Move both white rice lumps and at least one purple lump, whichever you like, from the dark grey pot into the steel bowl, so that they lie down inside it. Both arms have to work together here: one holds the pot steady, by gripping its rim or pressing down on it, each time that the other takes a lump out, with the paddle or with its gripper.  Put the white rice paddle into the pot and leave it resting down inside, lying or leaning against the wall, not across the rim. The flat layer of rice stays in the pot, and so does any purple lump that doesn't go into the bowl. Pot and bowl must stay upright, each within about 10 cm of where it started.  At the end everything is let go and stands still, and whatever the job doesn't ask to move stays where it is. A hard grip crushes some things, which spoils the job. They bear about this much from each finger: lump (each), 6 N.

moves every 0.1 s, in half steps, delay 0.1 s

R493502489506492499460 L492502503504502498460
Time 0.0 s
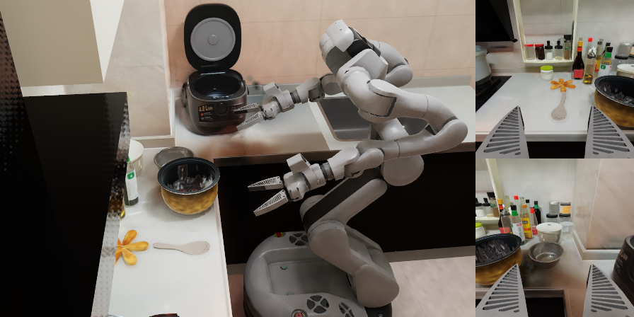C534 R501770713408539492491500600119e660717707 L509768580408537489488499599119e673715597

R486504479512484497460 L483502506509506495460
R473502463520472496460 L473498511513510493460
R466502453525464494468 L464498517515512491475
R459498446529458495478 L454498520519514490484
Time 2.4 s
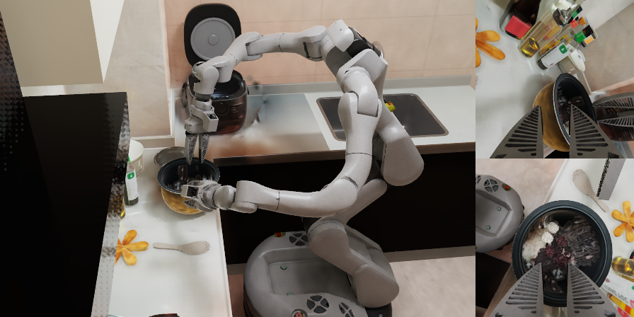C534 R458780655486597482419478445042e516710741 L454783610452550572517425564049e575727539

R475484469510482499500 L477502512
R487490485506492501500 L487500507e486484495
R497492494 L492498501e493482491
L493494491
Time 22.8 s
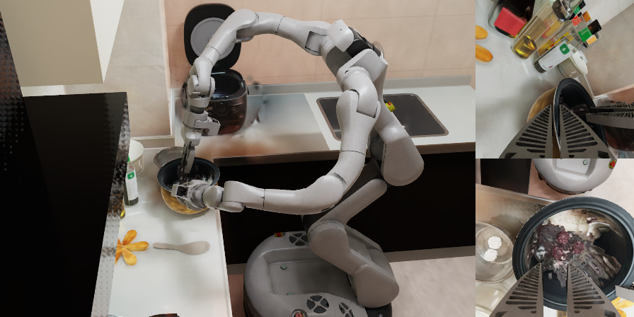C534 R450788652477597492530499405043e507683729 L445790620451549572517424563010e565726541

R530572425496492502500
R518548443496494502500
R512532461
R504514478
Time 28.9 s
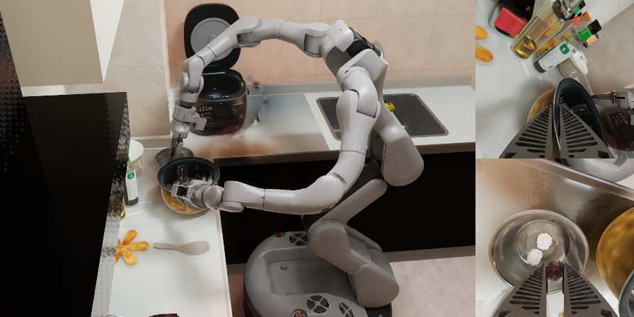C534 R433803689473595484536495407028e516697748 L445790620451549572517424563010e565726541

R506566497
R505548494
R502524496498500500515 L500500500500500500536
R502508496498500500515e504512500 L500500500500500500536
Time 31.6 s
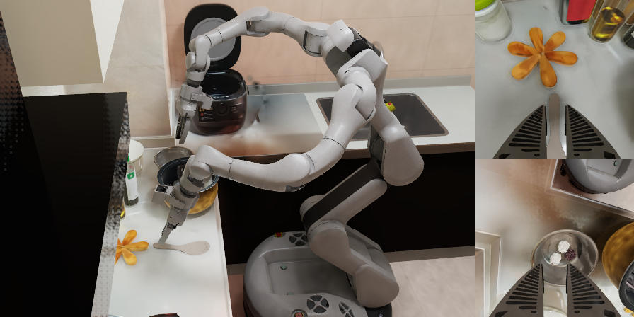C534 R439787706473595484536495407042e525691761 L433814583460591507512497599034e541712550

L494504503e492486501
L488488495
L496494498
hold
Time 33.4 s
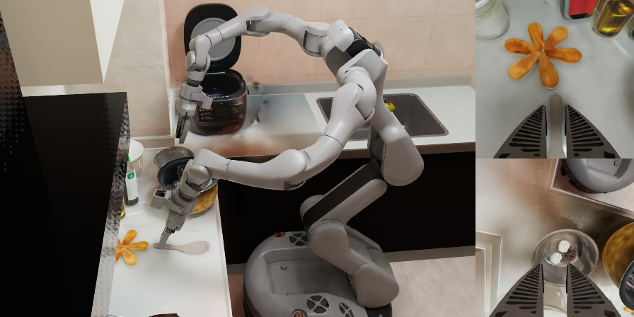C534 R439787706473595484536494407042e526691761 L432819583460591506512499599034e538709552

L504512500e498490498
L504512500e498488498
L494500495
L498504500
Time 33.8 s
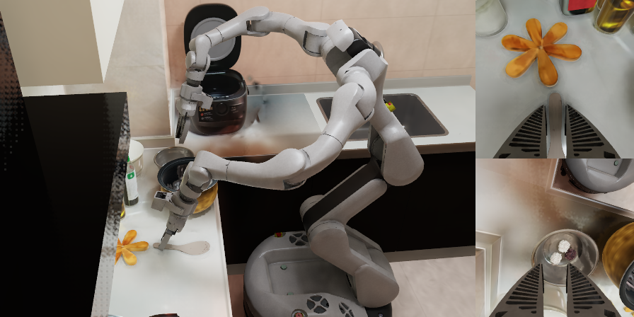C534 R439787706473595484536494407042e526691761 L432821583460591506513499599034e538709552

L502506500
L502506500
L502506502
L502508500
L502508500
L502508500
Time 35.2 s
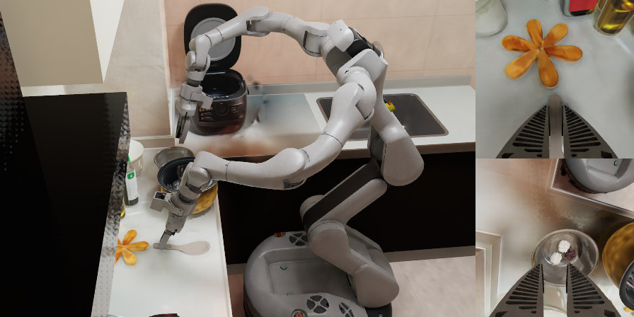C534 R439787706473595484536494407042e526691761 L432821583460591506512499599022e538708552

L502502500500500500478
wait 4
L502478502
L504456504
L510426521500504500490
L515406534500506502490
L523398552500508504490
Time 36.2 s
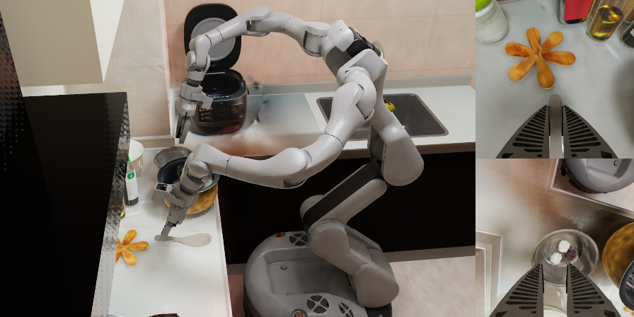C534 R439787706473595484536494407042e526691761 L434811586460591507513498599022e539706550

L532402565500510502490
L539410576500512502490e504464484
L535408578502514504490e499452486
L522402579501518508490
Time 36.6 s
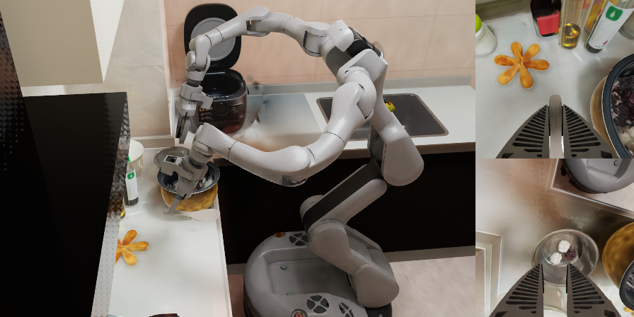C534 R439787706473595484536494407042e526691761 L442793601460591511521498598022e540702547

L524412587501522508490
L526432605503534508490
L523446615505544511490e485468509
L514466624507552513490e483478512
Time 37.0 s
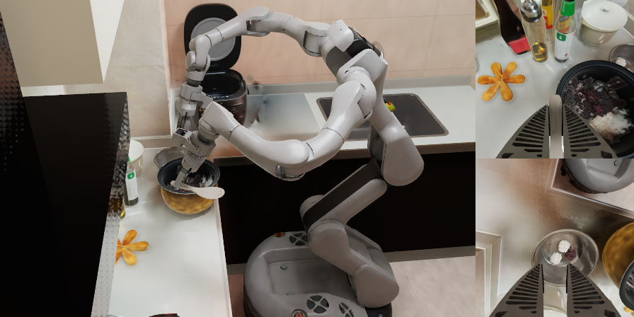C534 R439787706473595484536494407042e526691761 L447778620459589521540497592022e539697547

L502472621509554515490
L502488627513556513490
L501502629515558512490
L494506620515554512490e471470527
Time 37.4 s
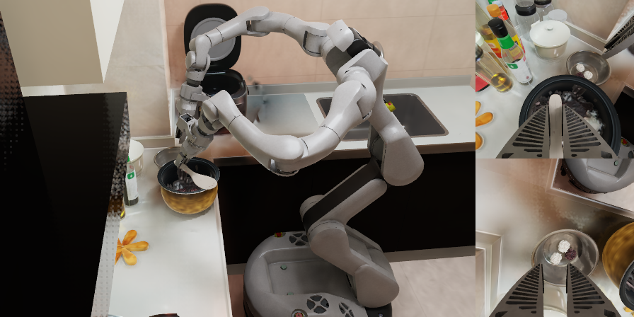C534 R439787706473595484536494407042e526691761 L447775643461583541570497572022e535696551

L483494617515554514490e467466533
L474482582513538511490
L481484554509522507490
L489492527504510504490
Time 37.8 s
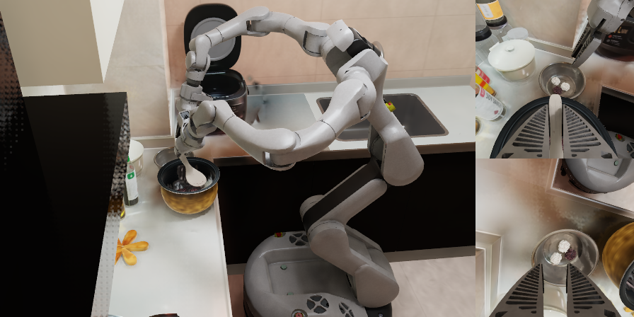C534 R439787706473595484536494407042e526691761 L446776662472577558588497547022e530692556

L495492512
L496494504
L498496502
L498496502
L498496502
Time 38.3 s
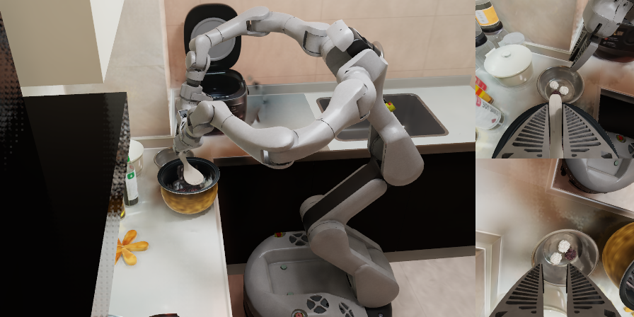C534 R439787706473595484536494407042e526691761 L445775664472576559589498545022e529692557

hold
hold
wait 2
L503516494508500503490
L505532490513500507490
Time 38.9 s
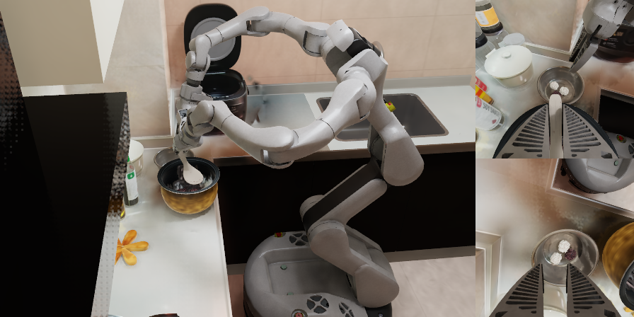C534 R439787706473595484536494407042e526691761 L445775665472575560590498544022e530693556

L514560481521500510490
L514574479529498511490
L516582481529498509490
L511582487525498509490
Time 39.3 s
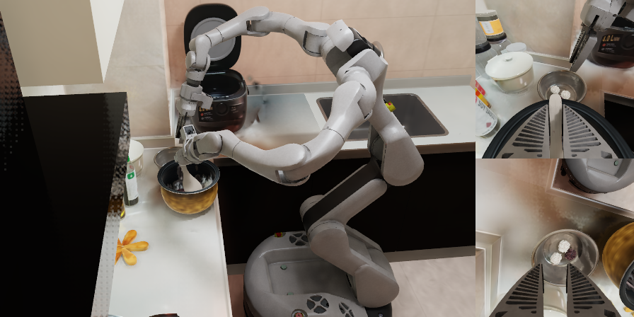C534 R439787706473595484536494407042e526691761 L445784663466561572590499544022e538703550

L511564495516500506490
L510548499510500501490
L504522502504500500522e510526505
L504512500500500498522e508516503
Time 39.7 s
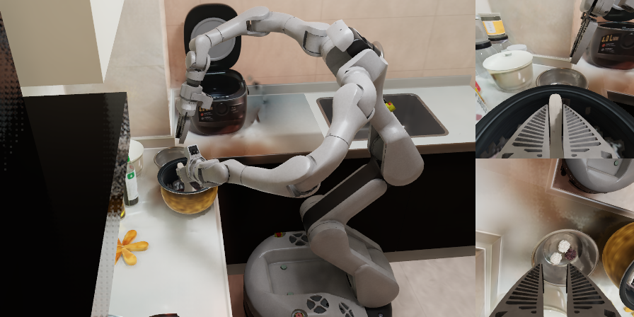C534 R439787706473595484536494407042e526691761 L446794662463551578590498544022e542712549

L506508501500500498520
L504508500
L502504498
hold
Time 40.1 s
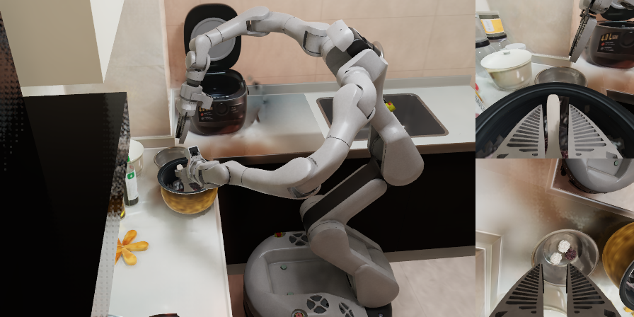C534 R439787706473595484536494407042e526691761 L446795662464552578590498543042e543714549

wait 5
L505492488
L510482477
L516466463
L522454458
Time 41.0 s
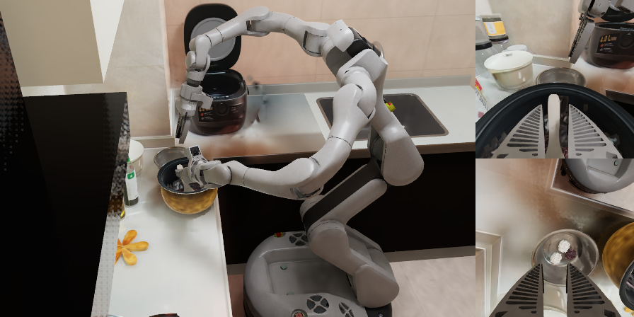C534 R439787706473595484536494407042e526691761 L448792659463551578590498544042e545712547

L518448462
L513446469
L508458479
L505470486
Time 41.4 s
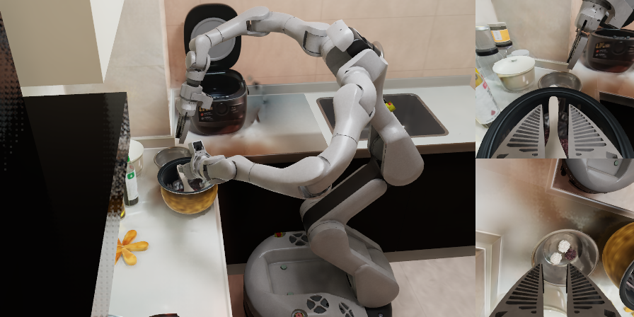C534 R439787706473595484536494407042e526691761 L451782652463551578590498544042e550707540

L503484494
L502492498
L502496500
hold
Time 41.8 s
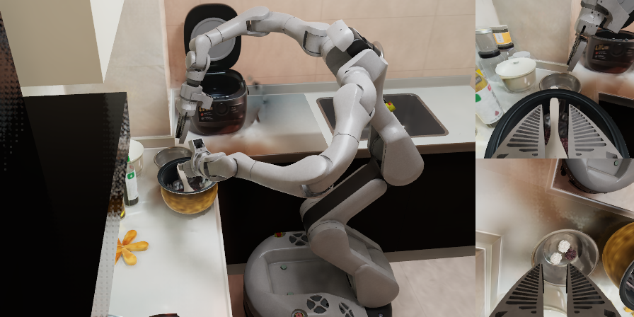C534 R439787706473595484536494407042e526691761 L451780651463552577590498544042e551705539

hold
hold
hold
hold
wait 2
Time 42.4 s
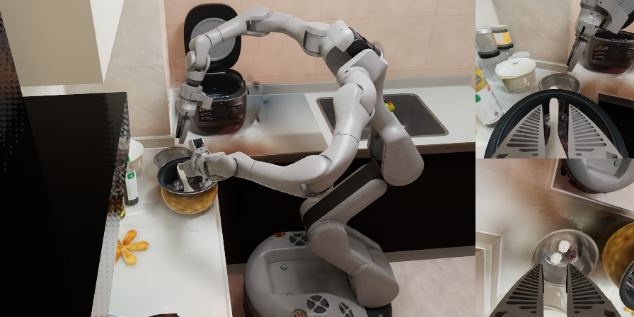C534 R439787706473595484536494407042e526691761 L451779651464552578590498544042e551705539

hold
hold
hold
hold
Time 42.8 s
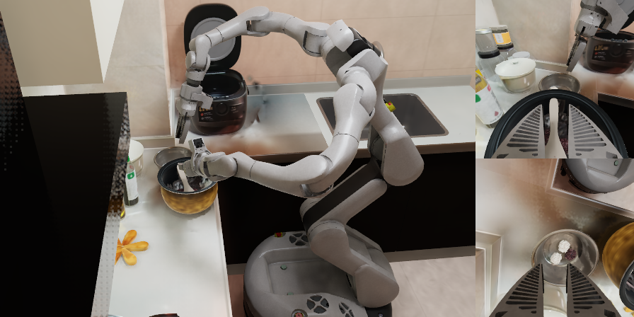C534 R439787706473595484536494407042e526691761 L451779651464552578590498544042e551705539

hold
hold
hold
hold
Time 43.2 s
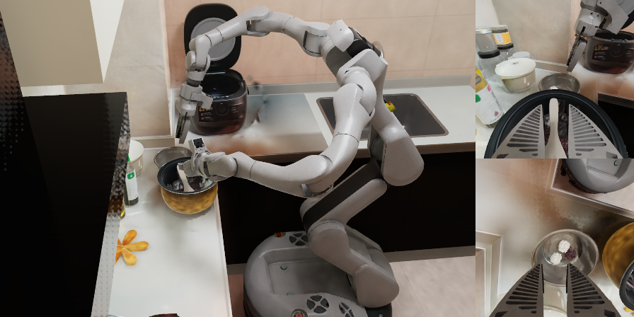C534 R439787706473595484536494407042e526691761 L451779651464552578590498544042e551705539

done
